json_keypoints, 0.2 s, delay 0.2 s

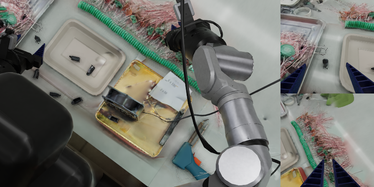R 518 -67 219, 35 61 -71, 87 -50 0, 19. L 252 309 63, 82 21 -53, 25 -97 1, 86. Camera 156 -201 1197, 14 10 -98, 58 -81 0
{"right": {"points": [476.1, -140.8, 304.5, 500.8, -57.5, 219.4, 534.9, -77.1, 219.2]}, "left": {"points": [153.0, 283.8, 126.3, 265.2, 257.9, 63.5, 238.3, 360.4, 62.4]}}

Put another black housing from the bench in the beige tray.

{"right": {"points": [475.9, -140.8, 304.5, 500.7, -57.6, 219.3, 534.6, -77.2, 219.1]}, "left": {"points": [159.2, 294.0, 87.2, 269.3, 284.0, 31.0, 257.0, 345.3, 30.6]}}
